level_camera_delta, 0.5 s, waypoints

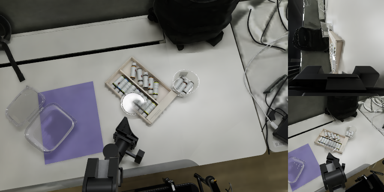R -87 1051 189, 44 30 85, -13 95 -27, 33. Camera 1089, 0 96 28, 100 0 0

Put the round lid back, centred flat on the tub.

R511503532500499500501
